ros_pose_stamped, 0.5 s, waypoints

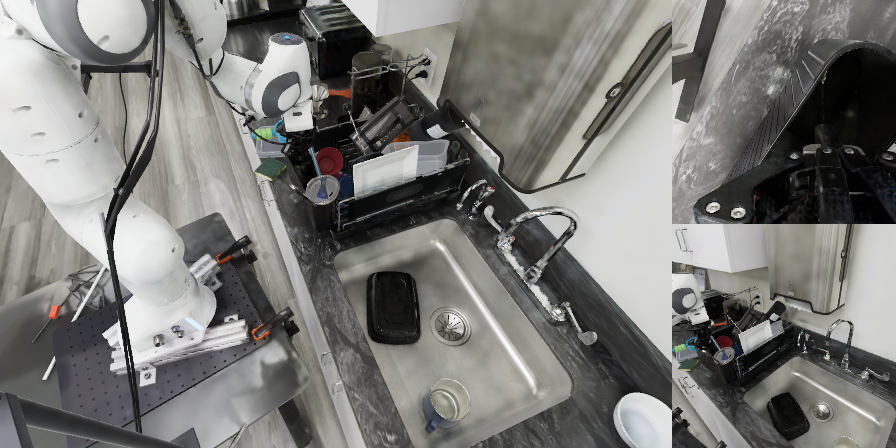R 438 201 139, 1 1 -100, 92 39 1, 0. Camera 120 -489 841, 32 51 -80, 85 -53 0
pose: {position: {x: 0.4381, y: 0.2015, z: 0.1390}, orientation: {x: 0.552, y: 0.834, z: 0.006, w: 0.004}}
gripper: {position: 0.0000}

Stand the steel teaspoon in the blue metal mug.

pose: {position: {x: 0.4372, y: 0.1938, z: 0.1467}, orientation: {x: 0.518, y: 0.852, z: 0.048, w: 0.062}}
